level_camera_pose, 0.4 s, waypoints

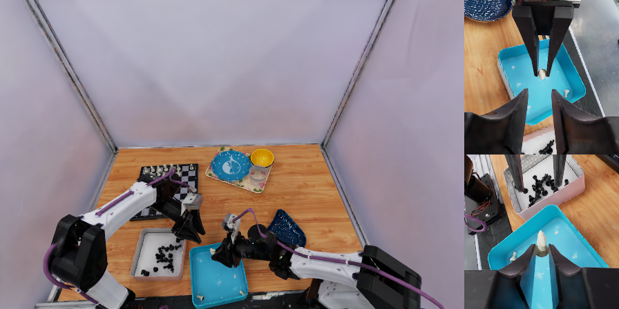R -44 767 246, -92 33 20, 32 38 87, 17. L -93 709 286, 85 36 -38, -26 -34 -90, 30. Camera 886, 1 74 67, 100 -1 0
R489692312408533520532538587017 L477677322585536462474466410030

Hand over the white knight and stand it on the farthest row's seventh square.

R487688312406527518527536589012 L479677319587530462473463411030
